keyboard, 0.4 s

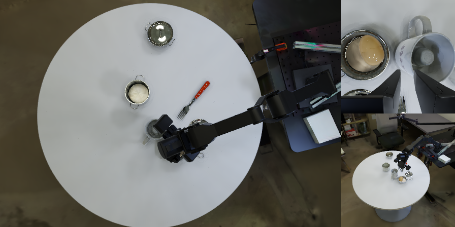R -3 1325 -43, -37 93 -3, -67 -25 70, 14. Camera 1468, 0 100 4, 100 0 0

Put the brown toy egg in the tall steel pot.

> w1 x14
